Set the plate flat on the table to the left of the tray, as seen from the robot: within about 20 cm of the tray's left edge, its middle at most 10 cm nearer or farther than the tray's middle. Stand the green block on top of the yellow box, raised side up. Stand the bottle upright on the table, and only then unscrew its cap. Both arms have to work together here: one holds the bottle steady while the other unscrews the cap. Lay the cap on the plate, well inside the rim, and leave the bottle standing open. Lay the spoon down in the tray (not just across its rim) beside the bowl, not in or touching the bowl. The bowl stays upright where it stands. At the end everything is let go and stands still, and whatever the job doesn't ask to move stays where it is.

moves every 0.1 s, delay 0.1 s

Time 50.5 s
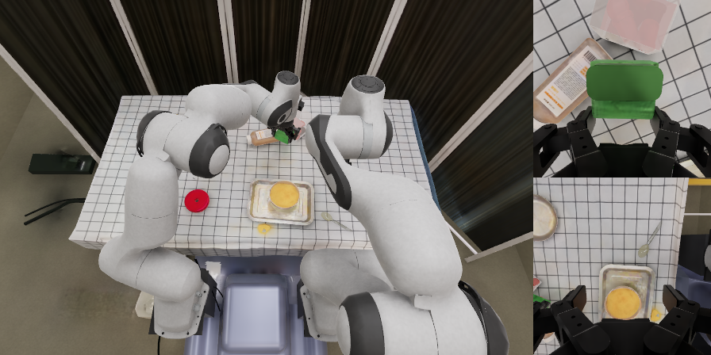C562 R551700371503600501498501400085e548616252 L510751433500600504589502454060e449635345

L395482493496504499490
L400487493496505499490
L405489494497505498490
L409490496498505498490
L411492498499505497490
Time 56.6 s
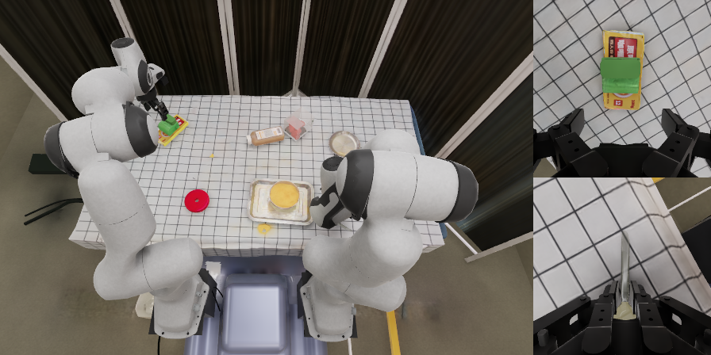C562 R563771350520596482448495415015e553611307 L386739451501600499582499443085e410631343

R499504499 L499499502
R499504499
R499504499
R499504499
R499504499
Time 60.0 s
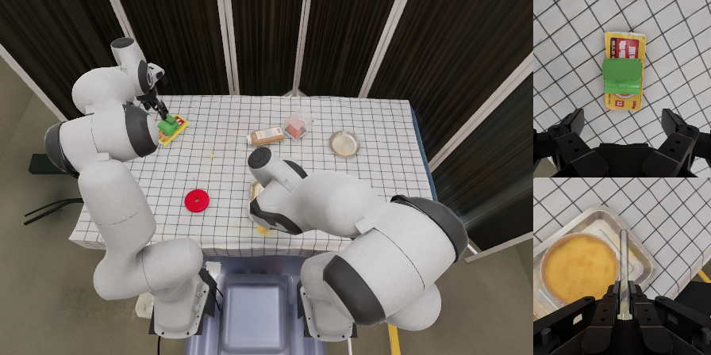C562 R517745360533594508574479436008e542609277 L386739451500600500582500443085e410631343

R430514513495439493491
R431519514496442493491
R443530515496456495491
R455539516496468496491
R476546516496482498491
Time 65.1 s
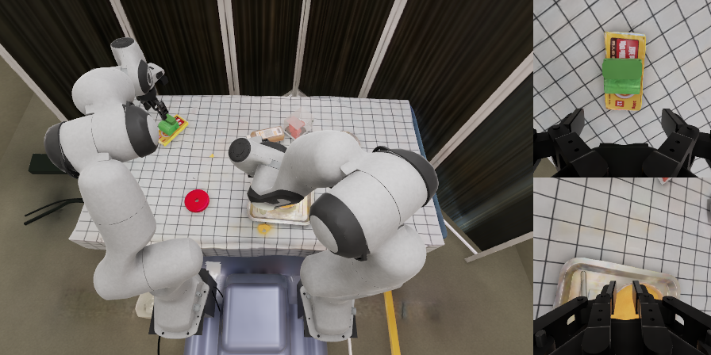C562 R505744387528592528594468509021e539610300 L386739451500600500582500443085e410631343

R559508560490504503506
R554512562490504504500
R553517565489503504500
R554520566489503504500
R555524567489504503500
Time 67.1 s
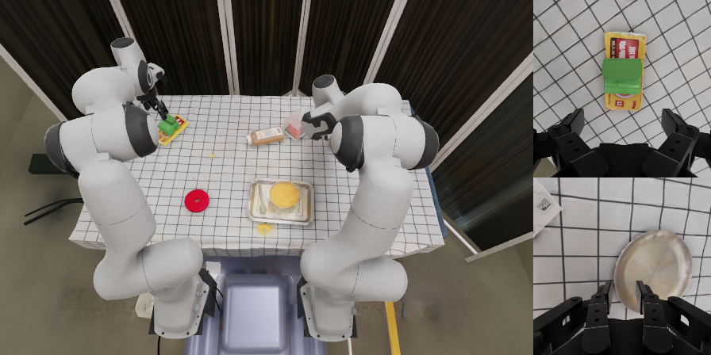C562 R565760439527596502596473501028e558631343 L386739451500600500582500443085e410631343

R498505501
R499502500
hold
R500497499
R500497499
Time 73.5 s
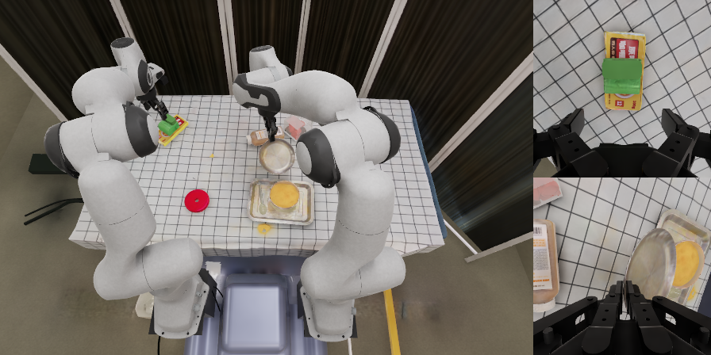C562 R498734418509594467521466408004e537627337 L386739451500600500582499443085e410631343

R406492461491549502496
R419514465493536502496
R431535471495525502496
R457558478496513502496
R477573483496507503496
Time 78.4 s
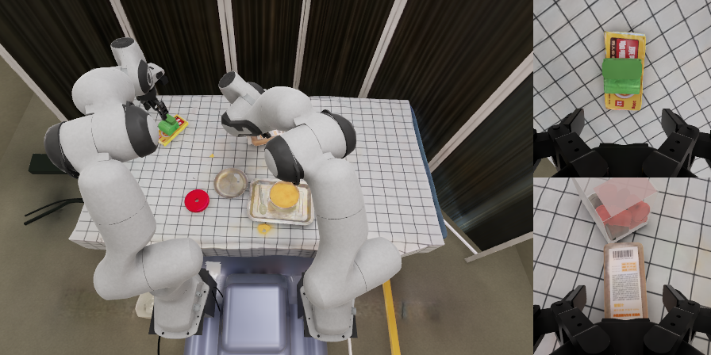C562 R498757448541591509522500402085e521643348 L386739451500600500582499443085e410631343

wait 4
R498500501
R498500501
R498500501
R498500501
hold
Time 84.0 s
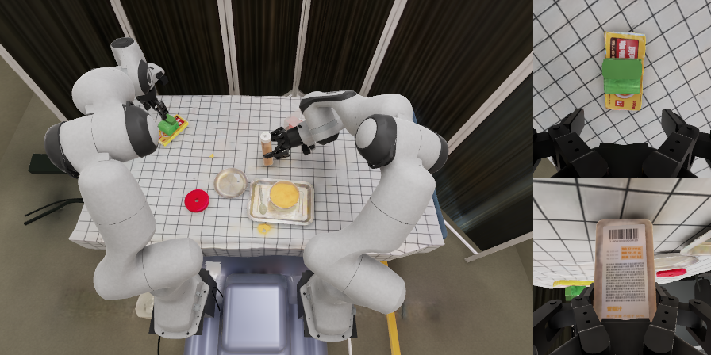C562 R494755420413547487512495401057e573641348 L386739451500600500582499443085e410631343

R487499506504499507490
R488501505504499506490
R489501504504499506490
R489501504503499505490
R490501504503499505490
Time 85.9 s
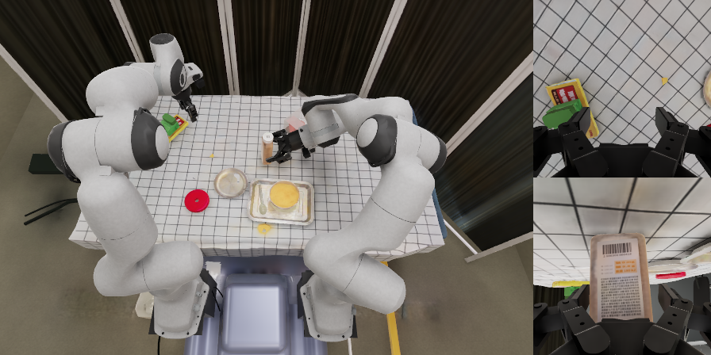C562 R495759419411544487513496401076e575644350 L425729443502600500557498418072e421621333

R495488504503500503500 L579479471501537502500
R497490503502500502500 L579481472501537502500
R499493501 L580482473500538502500
R501496500 L580484474500538502500
R501498499 L581486475500538502500
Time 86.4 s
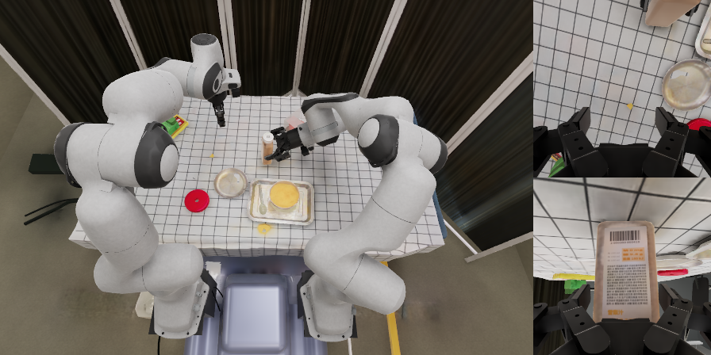C562 R493756421410543488513500401076e575644349 L458721432502600500516499401072e428616324

R501499498499500500460 L581490477501537502500
R500500497499500501460 L581493478501537501500
R500500497499500500460 L571501482500533501500
R501500497499500500460 L562507487500529501500
R501501498499500500460 L540518496500520501500
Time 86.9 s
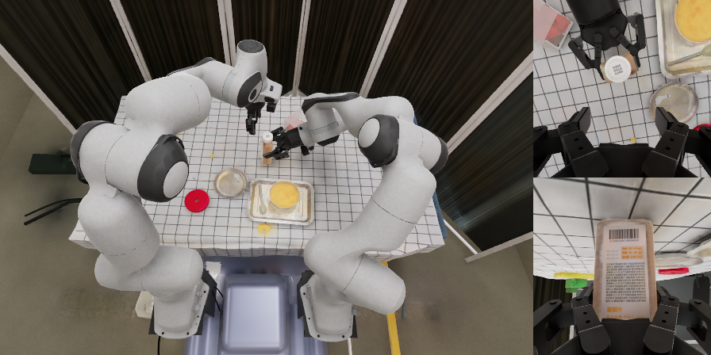C562 R493756421410542488513500401057e575643349 L489718421501600500474501403072e434615321

R501501498499500500460 L524527503499514501500
R501501498499500500460 L511525509499509500500
R501501498 L506519513500506499500
R501501498 L505511514501504499500
R501501498 L504506514502504499500
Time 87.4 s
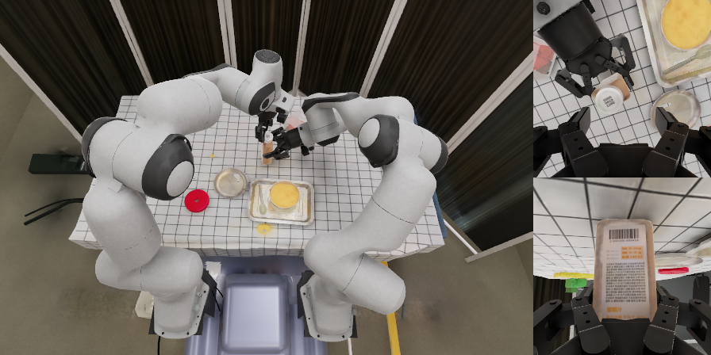C562 R493756421410542488513500401057e575643349 L496724417499600498462498407072e437617324

L504503514502503499500
L504503513502503499500
L503504511501503499500
L502505508
L501504504
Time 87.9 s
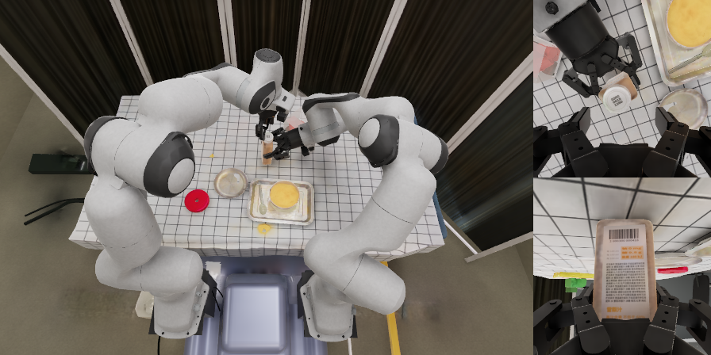C562 R493756420410542488513500401057e575643349 L497724420500600500460500408072e437618325

L501502501
hold
L501498498
L500497498
L499498499
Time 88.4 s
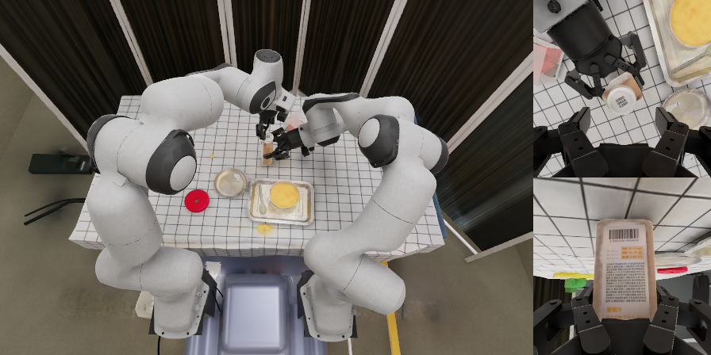C562 R493756420410542488513499401057e575643349 L498725421500600500459500409072e437619327

L498498499
L498499499
L498499498
L499499498
L499499498
L499499498
L499499498
L499499498
L499499498
L499499498
L499499498
L499500498
L499501497
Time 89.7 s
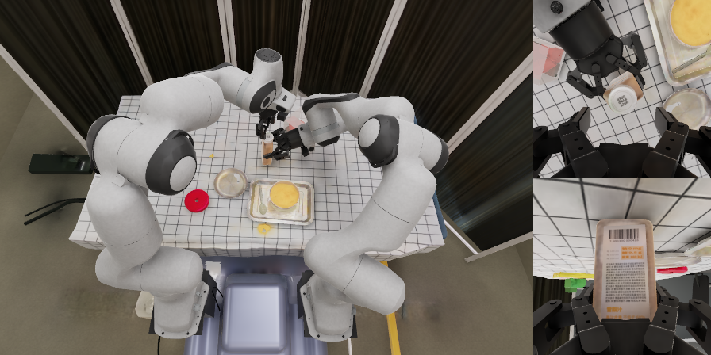C562 R493756420410542488513499401057e575643349 L498725421500600500459500409072e437618327

L499501497
L499501498
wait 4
L502508500
L503516500
L503523501
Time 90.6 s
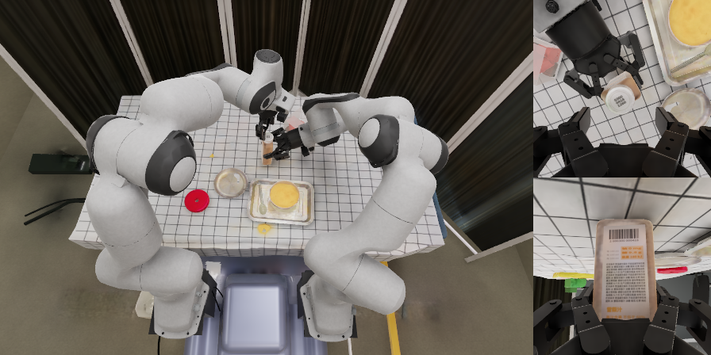C562 R493756420410542488513499401057e575643349 L497725420500600500459499409072e437618327

L504528503
L505527506
L505525507
L506520508
L506515508
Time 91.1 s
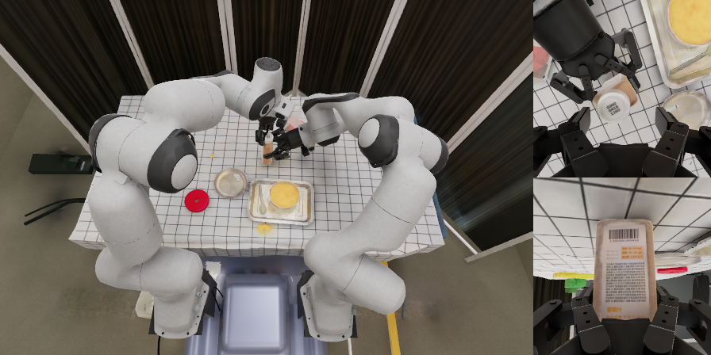C562 R493756420410542488513499401057e575643349 L497732418499600499459498409072e437619328

L506511508
L506508508
L505507508
L505507508
L504507507
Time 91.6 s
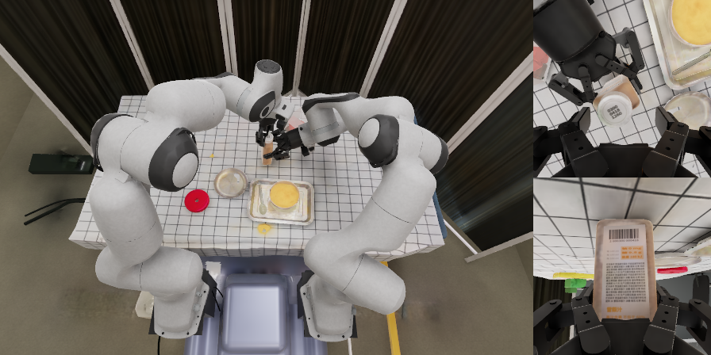C562 R493756420410542488513499401057e575643349 L497733419499600499459499409072e438620329

L504505505
L503503504
L502500503
L501498503
L501497502
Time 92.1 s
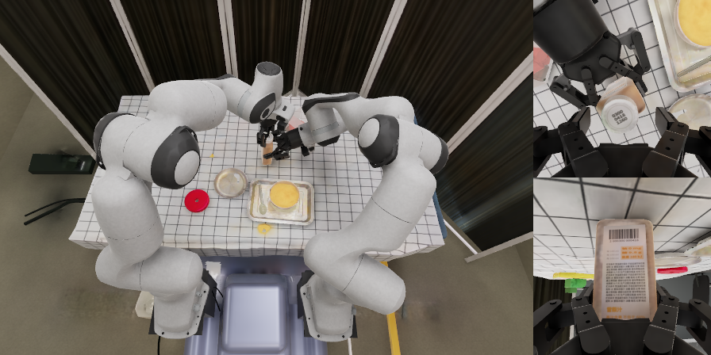C562 R493756420410542488513499401057e575643349 L498735420500600500459500409072e438621331

L500498501
hold
L499500498
L499500498
L499500498
L499500498
L499500498
L499500498
L499500498
hold
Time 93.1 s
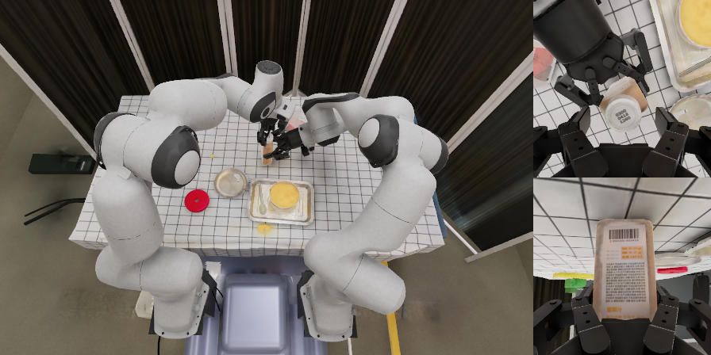C562 R493756420410542488513499401057e575643349 L498735421500600500459500409072e438621331

hold
hold
hold
L500499500500500500460
L500499500500500500460
L500499500500500500460
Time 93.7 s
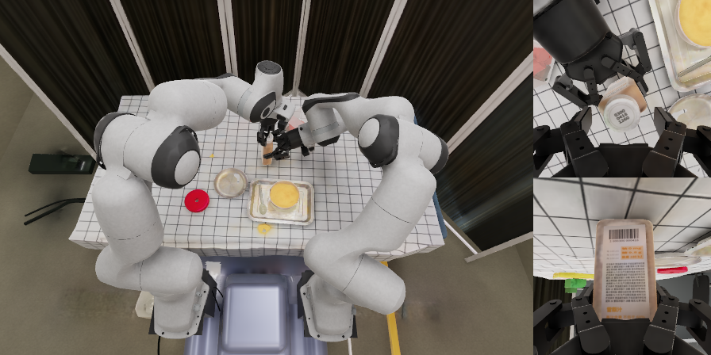C562 R493756420410542488513499401057e575643349 L498735420500600500459500409064e438621331

L500499500500500500460
L500499500500500500460
L500499500500500500460
L500500499500500500463
L500500499500500500463
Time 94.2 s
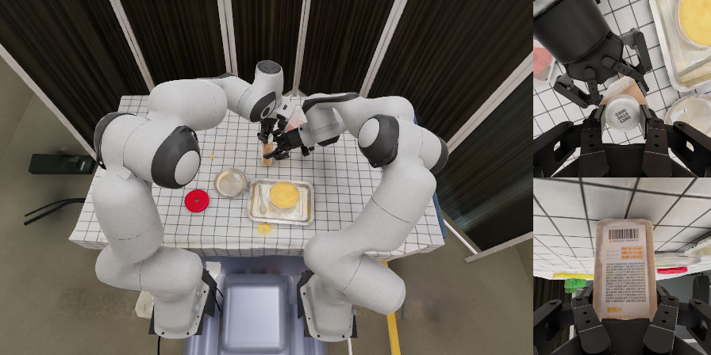C562 R493756420410542488513499401057e575643349 L498735420500600500459500409037e438621331

L500500499500500500463
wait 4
L500500499500478500490
L500500499500457500490
L500500499500440500490
L500500499500432499490
L499500499500429499490
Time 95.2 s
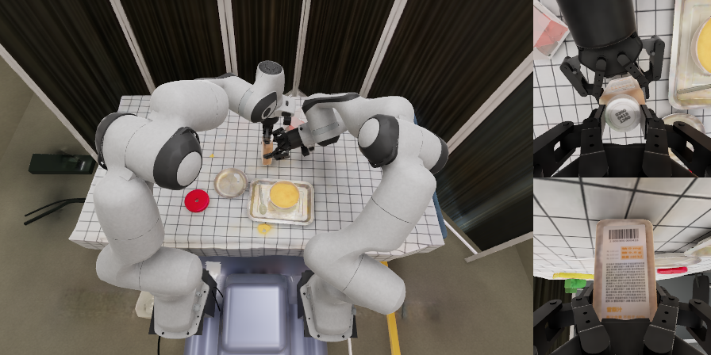C562 R493756420410542488513499401057e575643349 L498735420499600500498500400037e439621330

L499500499500427498490
L499500499500426498490
L499499499500426498490
L499499500500426498490
L499499500500426498490
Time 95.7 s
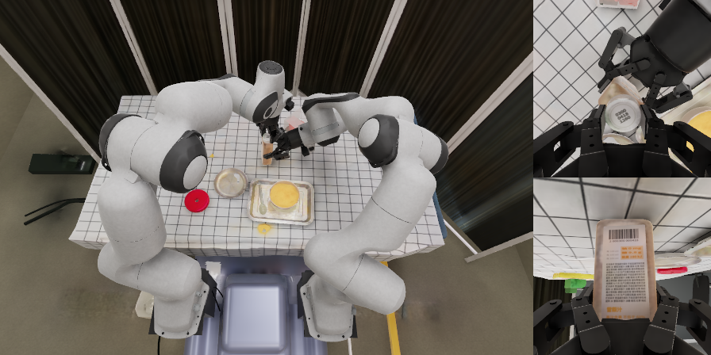C562 R493756420410542488513499401057e575643349 L498735420499600500578501438037e442621329

L499498500500426499490
L499500500500426499490
L498502499500426498490
L499502499500426498490
L498498499500447498490
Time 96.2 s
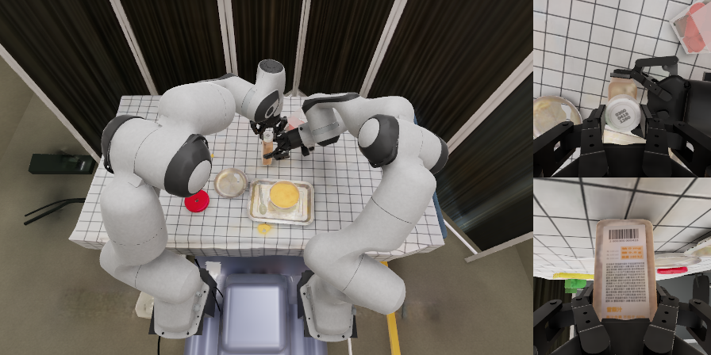C562 R493756420410542488513499401057e575643349 L499733420499600500597501526037e444620327

L498494499500469498490
L498489499499485498490
L498483499499493498490
L498480500499496498490
L498479500500497498490
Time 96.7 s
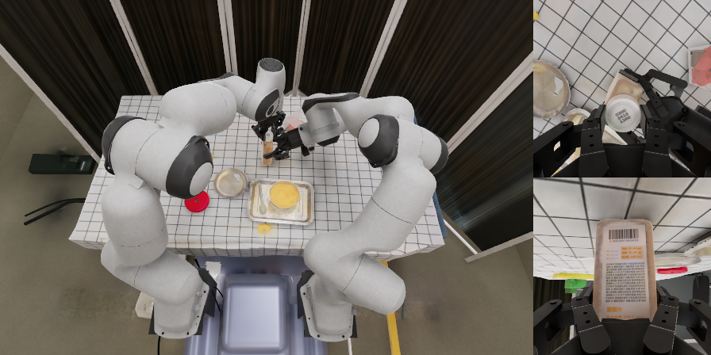C562 R493756420410542488513499401057e575643349 L499731420499600500582501557037e444620326

L499484500
L500489499
L500494498
L500497498
L500498498
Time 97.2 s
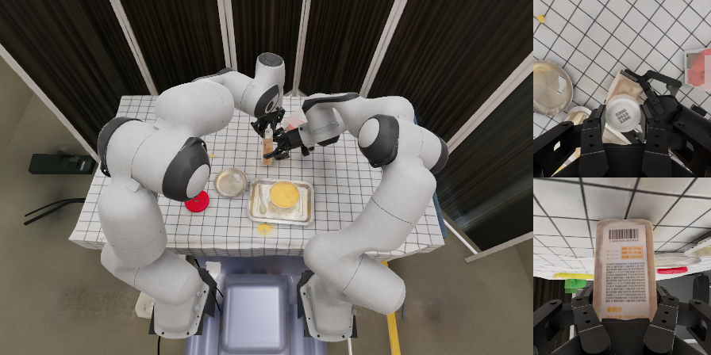C562 R493756420410542488513499401057e575643349 L498727421499600501581500558037e443619324

L500497498
L500497499
L500498499
L499498499
hold
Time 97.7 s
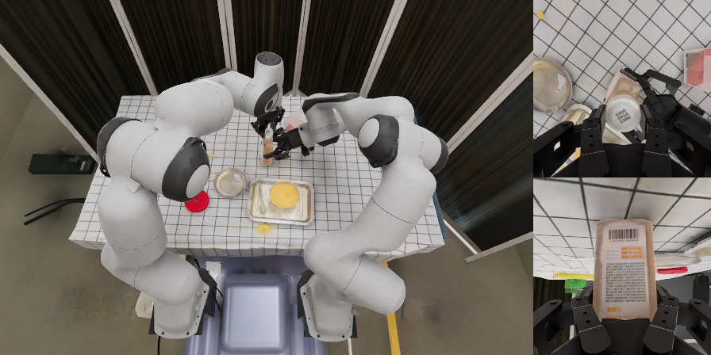C562 R493756420410542488513499401057e575643349 L498727420500600500580500559037e443618324

hold
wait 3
L500485499
L500469500
L485466487
L471469476
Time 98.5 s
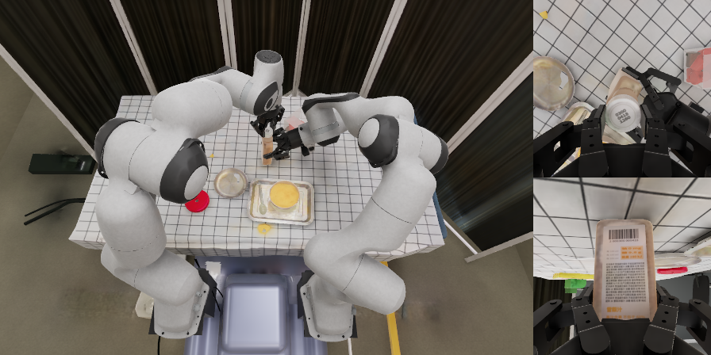C562 R493756420410542488513499401057e575643349 L498724420500600500580500560037e442617322

R500501500501500500528 L455499464
R500501500501500500528 L445528454
R500500500501500500528 L442553451
R498497500500499501521 L444567452
R497494501501499502513 L448573455
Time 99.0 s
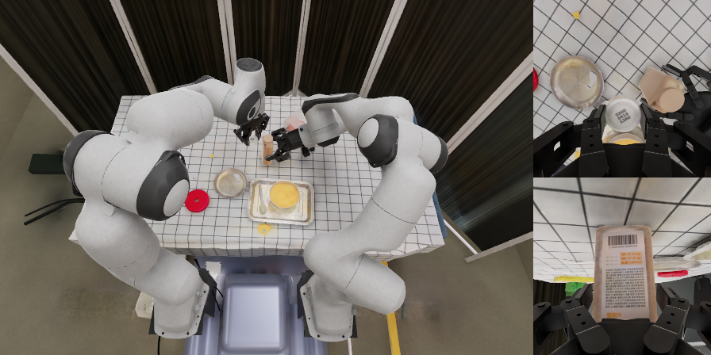C562 R494757420411544488512499401076e575643349 L482726408499600498580502559037e436612312

R497494501501499502505 L452573458
R509491503 L458571464
R521489505 L463568469
R541483509 L474560480
R557476511500499502500 L483555489
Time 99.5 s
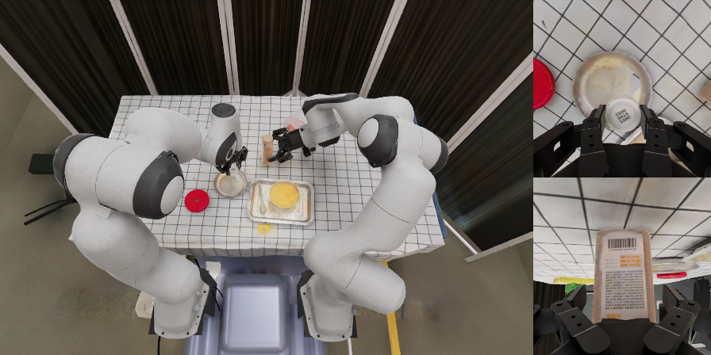C562 R496758420411545488513499401085e575642348 L464753392500600498580501560037e434612312

R563461512502499490500 L492545499
R562449511503500479500 L498537505
R547443507504499471500 L501529509
R533440501504499467500 L502524510
R516456494503499475500 L503519510
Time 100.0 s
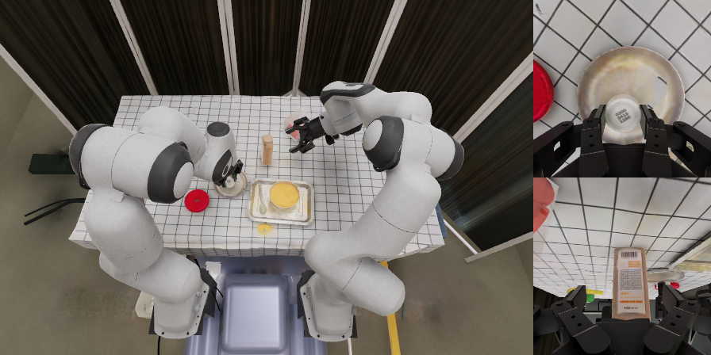C562 R518747426422561490512500401085e574634341 L460766388500600499580501560037e436615320

R506475490502500485500 L503516511
R503492488500500493500 L503512511
R504504490 L503510512
R505508493 L504508512
R504506496 L504507512
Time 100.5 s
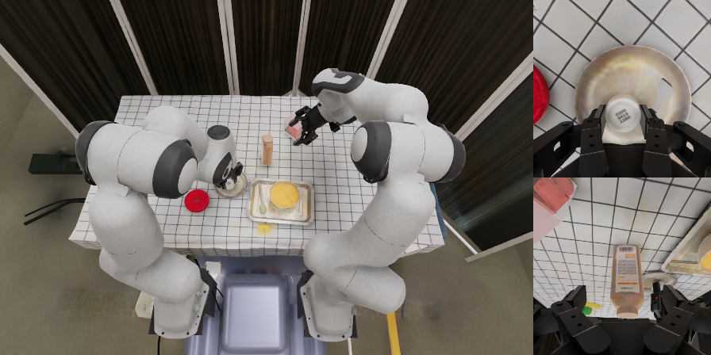C562 R521738425434574491514501401085e565623332 L460769388500600499580501560037e437616322

R501503498 L504507511
L503507511
R498499501 L503507509
R498499501 L502506506
R498499501 L502504503
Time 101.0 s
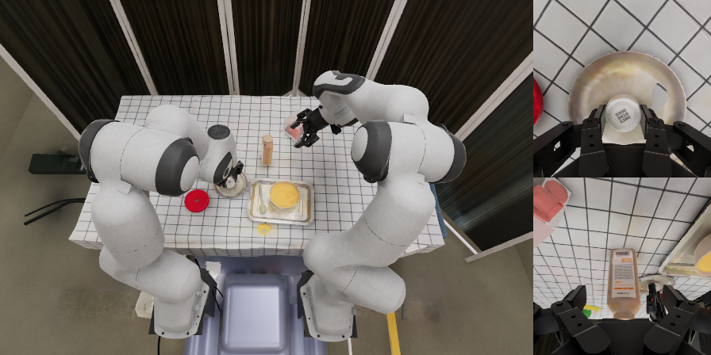C562 R522739424434574491513499401085e565623332 L460770390500600500581500559037e438617324

R498499501 L503501501
R498499501 L502499500
R498499501 L502499499
R499499502
hold
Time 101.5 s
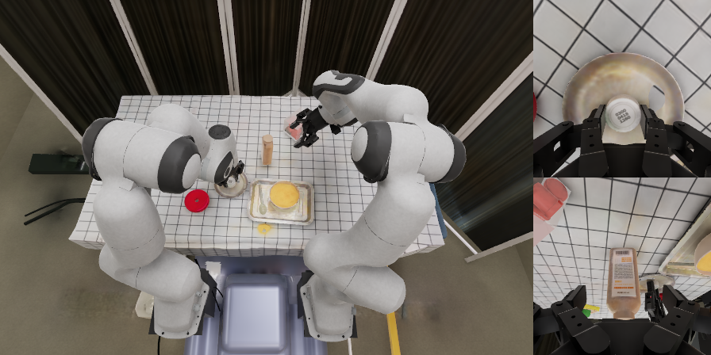C562 R521739424434574491513499401085e565623332 L461771391500600500581499559037e438618326

hold
L499499499
L499499499
L499499499
L499499499
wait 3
